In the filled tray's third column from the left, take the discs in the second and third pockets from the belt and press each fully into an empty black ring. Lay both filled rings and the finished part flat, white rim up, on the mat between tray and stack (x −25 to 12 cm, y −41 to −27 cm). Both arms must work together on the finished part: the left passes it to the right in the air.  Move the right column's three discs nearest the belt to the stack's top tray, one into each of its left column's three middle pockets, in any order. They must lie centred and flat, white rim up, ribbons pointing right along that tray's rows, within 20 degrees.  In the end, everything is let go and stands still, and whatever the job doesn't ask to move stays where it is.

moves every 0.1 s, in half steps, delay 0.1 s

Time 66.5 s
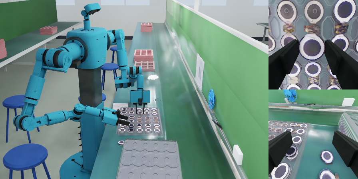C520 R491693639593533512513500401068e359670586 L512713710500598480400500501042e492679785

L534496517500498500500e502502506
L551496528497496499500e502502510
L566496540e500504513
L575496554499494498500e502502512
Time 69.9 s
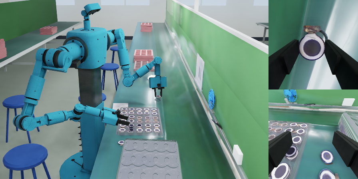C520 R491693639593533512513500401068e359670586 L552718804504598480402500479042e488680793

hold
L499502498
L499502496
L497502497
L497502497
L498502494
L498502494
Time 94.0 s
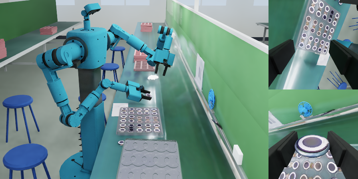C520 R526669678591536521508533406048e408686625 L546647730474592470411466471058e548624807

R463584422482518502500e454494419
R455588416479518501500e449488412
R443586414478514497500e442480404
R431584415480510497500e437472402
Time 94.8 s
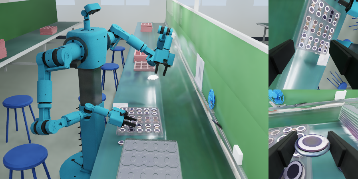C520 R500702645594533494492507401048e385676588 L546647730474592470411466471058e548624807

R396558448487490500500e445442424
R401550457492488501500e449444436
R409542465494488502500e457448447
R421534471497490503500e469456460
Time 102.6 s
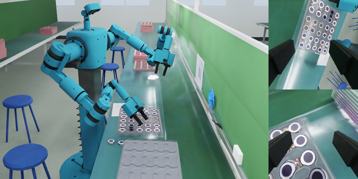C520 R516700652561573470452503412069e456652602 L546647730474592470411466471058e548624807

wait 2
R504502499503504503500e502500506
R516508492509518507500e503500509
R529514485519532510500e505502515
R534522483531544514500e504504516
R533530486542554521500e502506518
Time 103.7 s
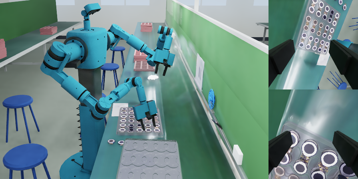C520 R525711650520597487407514465069e457654609 L546647730474592470411466471058e548624807

R496518548551546528500e499510522
R497510544540534524500e500506517
R498504529524520515500e502504510
R500500511508508504500e499502504
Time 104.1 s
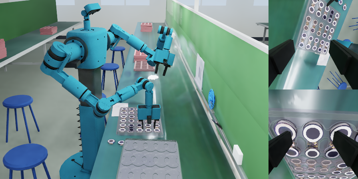C520 R524714659501598518400501498069e457656613 L546647730474592470411466471058e548624807

hold
hold
hold
hold
R500502500500500500477
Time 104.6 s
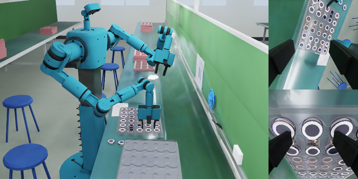C520 R524715660500598520400500501069e457656613 L546647730474592470411466471058e548624807

R500504500500500500477
R500506500500500500489
R500506500
R501504502
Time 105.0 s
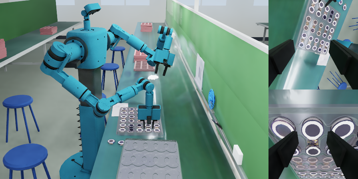C520 R524715660501598520400500501047e457656613 L546647730474592470411466471058e548624807

R501504502
R498506501
R498506501
R500506500
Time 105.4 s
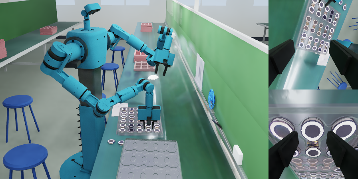C520 R524716660501598520400500501047e457657613 L546647730474592470411466471058e548624807

R500506500
R500504500
R500504500e504494492
Re504494492
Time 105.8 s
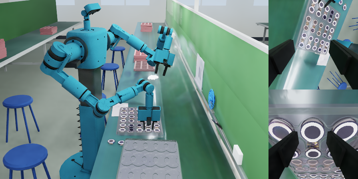C520 R524717661500598521400500501047e457657613 L546647730474592470411466471058e548624807

hold
hold
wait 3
R503496501
R506492498
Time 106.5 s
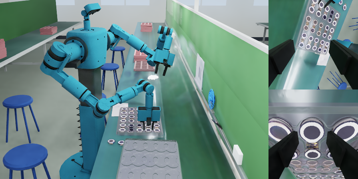C520 R524717661501598520400500501047e457656613 L546647730474592470411466471058e548624807

R504494499
hold
hold
hold
R500502500
R497504499
R497504499
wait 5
R500502500
R498502501
R498502501
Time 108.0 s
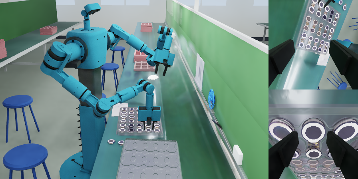C520 R524717660501598520400500501047e457656613 L546647730474592470411466471058e548624807

R499504498
R499504498
R499504498
R499504498
R501504497
R499504498
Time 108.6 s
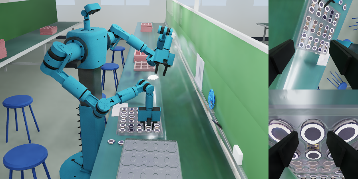C520 R524718660501598520400500501047e457656612 L546647730474592470411466471058e548624807

R499504498
R499504498
R499502498
R500504500
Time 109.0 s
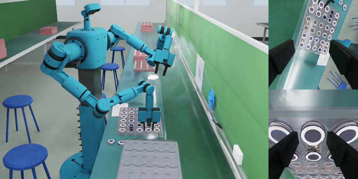C520 R524719660501598520400500501047e457656612 L546647730474592470411466471058e548624807

R500506500
R501504502
R499502503
R499504503
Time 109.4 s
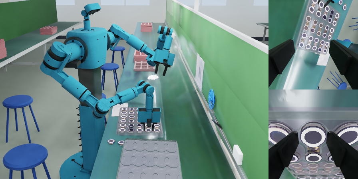C520 R524719660501598521400501501047e457657612 L546647730474592470411466471058e548624807

R499504503
Re504494494
Re504494494
hold
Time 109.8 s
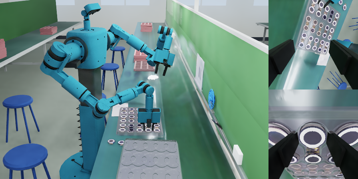C520 R524720660501598520400500501047e457656612 L546647730474592470411466471058e548624807

hold
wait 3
R502500499500500500493
R500500500500500500493
hold
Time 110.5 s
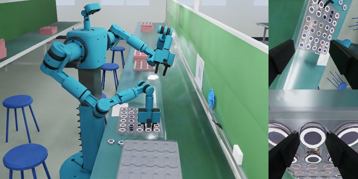C520 R524720660501598520400500501043e457656612 L546647730474592470411466471058e548624807

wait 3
R500498500
R500494500
R500490500
R500486500
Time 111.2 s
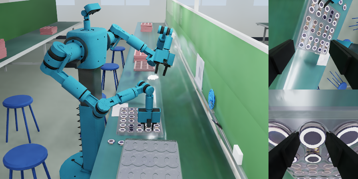C520 R524720660501598520400500501042e457656612 L546647730474592470411466471058e548624807

R502470499
R502456499
R503438501
R503424501
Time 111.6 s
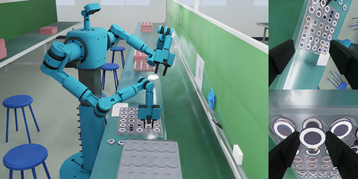C520 R524712660500598520400500501042e459654611 L546647730474592470411466471058e548624807

R502418499
R502418499
R503454501501546508500
R503490501501592519500
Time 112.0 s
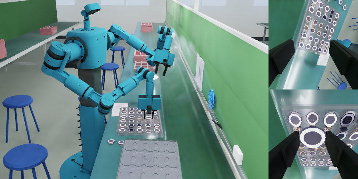C520 R524696659501598520400499509042e463648609 L546647730474592470411466471058e548624807

R499500503502598523500
R499498504501598521500
R499500504499600522500
R499500503501600521500
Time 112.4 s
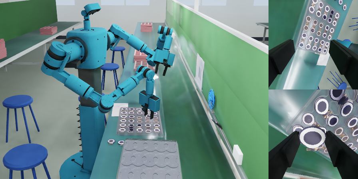C520 R524695659500598520446483582042e462652616 L546647730474592470411466471058e548624807

R499500503501600521500
R501500502501600521500
R501500504501600521500
R499500504501598521500
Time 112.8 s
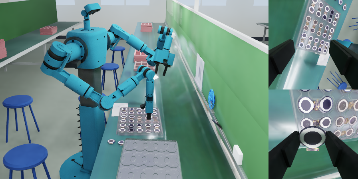C520 R524695659500598520515480597042e461655621 L546647730474592470411466471058e548624807

R499500504500552511500e499500504
R499498504501508502500e502496489
hold
hold
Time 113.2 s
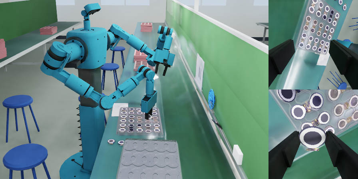C520 R523696660499598521547482587042e461656624 L546647730474592470411466471058e548624807

hold
R503502490498504501500e501498497
R516506462494518502500e504492488
R531510427487538505500e508484476
R538512393481554505500e514476467
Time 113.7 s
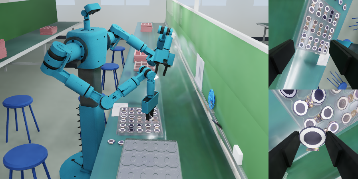C520 R526696654500598517556486581042e461654622 L546647730474592470411466471058e548624807

R541510366478564504500e513472459
R539506350476570504500e516468456
R533498339475572503500e516464456
R523492341474570499500e511464455
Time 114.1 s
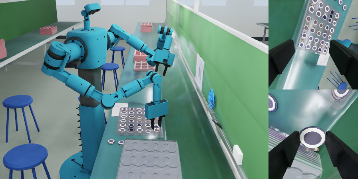C520 R534698625501600500589499545042e464648614 L546647730474592470411466471058e548624807

R516486350476564498500e510466458
R506486370480554497500e507470468
R502486399484542497500e506478475
R498492443491524499500e503486484
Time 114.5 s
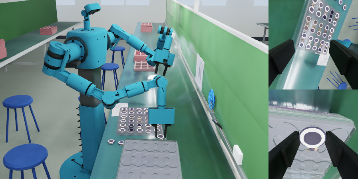C520 R537696595498599483600502500042e466642606 L546647730474592470411466471058e548624807

R499494481497508499500e500496494
hold
hold
hold
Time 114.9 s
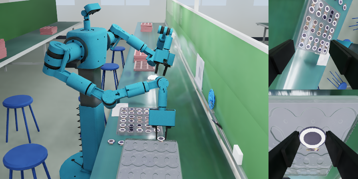C520 R537695590498598480600501493042e467640604 L546647730474592470411466471058e548624807

hold
R501508504e499502503
R504520511e499506509
R504520511e500506511
R500510506e500504506
hold
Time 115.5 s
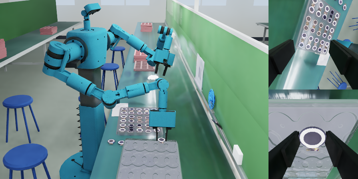C520 R538698591498598480600501493042e467641606 L546647730474592470411466471058e548624807

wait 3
R501502502
R501504502
R501504502
R499504503
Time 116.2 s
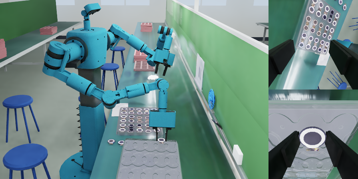C520 R538698591498598480600501493042e467641606 L546647730474592470411466471058e548624807

R499504503
R501506502
R501506502
R499504504
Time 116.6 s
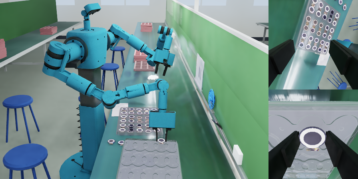C520 R538699592498598481600501493042e466642606 L546647730474592470411466471058e548624807

R499504504
R501504502
R501504502
R499504504
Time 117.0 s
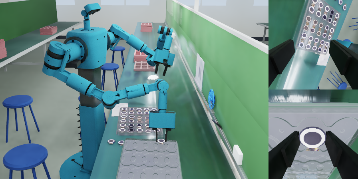C520 R538700592498598481600501493042e466642607 L546647730474592470411466471058e548624807

hold
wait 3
R500502500
R500504500
R501504502
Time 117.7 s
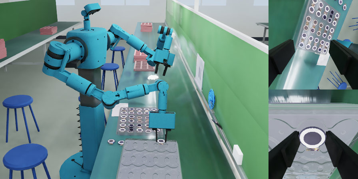C520 R537701593498598481600501493042e466643607 L546647730474592470411466471058e548624807

R501504502
R501506502
R501506502
hold
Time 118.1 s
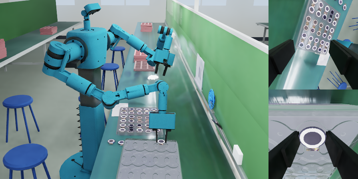C520 R538702593498598481600501493042e466643607 L546647730474592470411466471058e548624807

R498504501
R498504501
hold
R500502500
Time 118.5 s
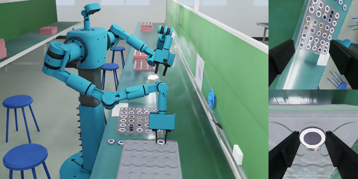C520 R537703593498598481600501493042e466643607 L546647730474592470411466471058e548624807

R500504500
R500504500
hold
hold
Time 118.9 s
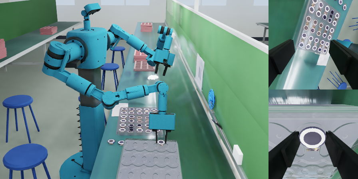C520 R538703593498598481600501493042e466643607 L546647730474592470411466471058e548624807

hold
hold
hold
R500502500500500500504
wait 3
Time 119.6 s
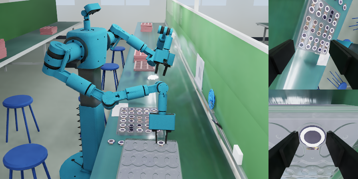C520 R538703593498598481600501493045e466643607 L546647730474592470411466471058e548624807

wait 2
R500496500
R499492498
R502488499
R500486500
R500472500
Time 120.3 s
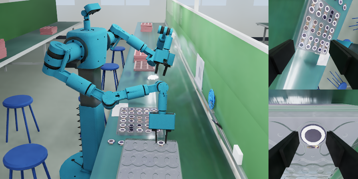C520 R537702593498598480600501493045e466643607 L546647730474592470411466471058e548624807

R503458501
R503438501
R502424499
R504454499501454508500
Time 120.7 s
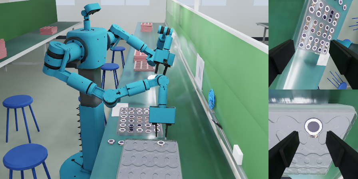C520 R537691593497598480600501493045e468639606 L546647730474592470411466471058e548624807

R502490499502408518500
R499500498501402521500
R499500498501400521500
R501498496501400521500
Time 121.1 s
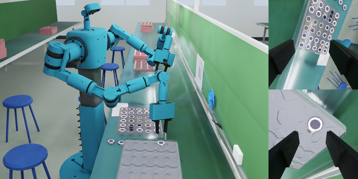C520 R537688594497598481582513555045e468636602 L546647730474592470411466471058e548624807

R501498496501402521500
R499498498501402519500e499496492
R499498498501400519500e498498494
R500500500501400521500
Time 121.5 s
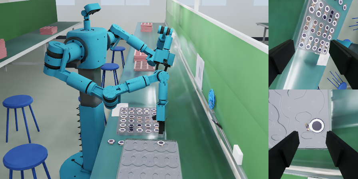C520 R538687593498598480514521597045e468633599 L546647730474592470411466471058e548624807

R499500498501402521500
R499500498500446513500
R501500497499492503500
hold
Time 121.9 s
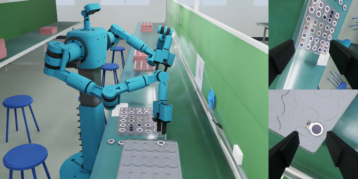C520 R538687593498598479460518590045e468632597 L546647730474592470411466471058e548624807

hold
hold
R497506510503496501500e498506501
R493526539505480502500e491522505
R483550576510460505500e484544514
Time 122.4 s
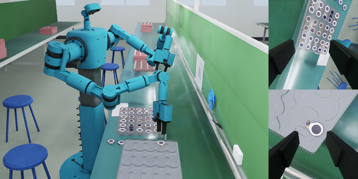C520 R538688595498598480457517589045e467633598 L546647730474592470411466471058e548624807

R471568608517444506500e474562522
R457576633521436505500e465574528
R444576650523430504500e458578532
R431570657527428503500e454578536
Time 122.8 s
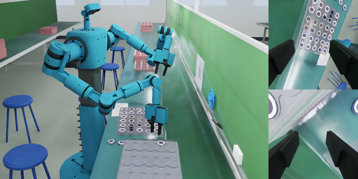C520 R531703620500600492422505562045e461646602 L546647730474592470411466471058e548624807

R426556653527430499500e449576536
R425542640526436497500e449568536
R430528619524448496500e456554531
R445516590518462496500e464540524
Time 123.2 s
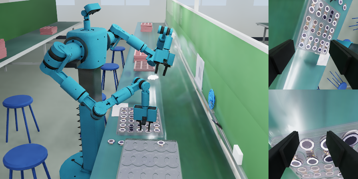C520 R516713651501599513401499516045e452660610 L546647730474592470411466471058e548624807

R466508553510478498500e478524515
R487504517504492499500e491508505
hold
hold
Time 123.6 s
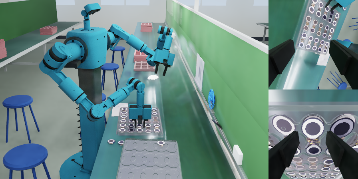C520 R510715661500598519400500501045e448665613 L546647730474592470411466471058e548624807

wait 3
R500502500
R499504498
R499506498
R499506498
R499504498
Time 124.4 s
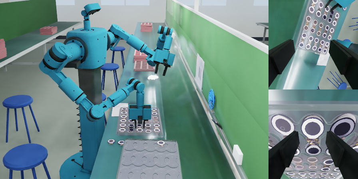C520 R510715661500598520400500501045e447665613 L546647730474592470411466471058e548624807

R501504497
R501506497
R499506498
R499504498
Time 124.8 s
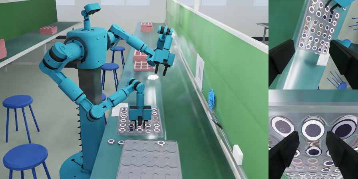C520 R510716661500598520400500501045e447666612 L546647730474592470411466471058e548624807

R499504498
hold
hold
hold
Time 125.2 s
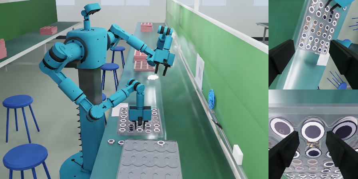C520 R510717661500598520400500501045e446666612 L546647730474592470411466471058e548624807

hold
R500502500
R499504498
R499504498
R499504498
R499504498
R501504497
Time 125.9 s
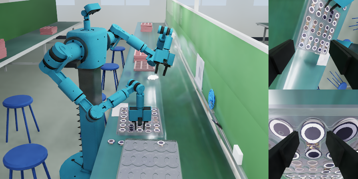C520 R510717660500598520400500501045e446666612 L546647730474592470411466471058e548624807

R501504497
R499504498
R499504498
R499504498
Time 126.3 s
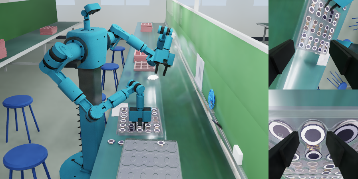C520 R510718660500598520400500501045e446666612 L546647730474592470411466471058e548624807

R499504498
R499504496
R501504497
R502504499
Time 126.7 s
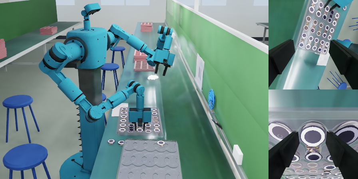C520 R510719660501598521400501501045e445667611 L546647730474592470411466471058e548624807

R500504500
R499504503
R499504503
hold
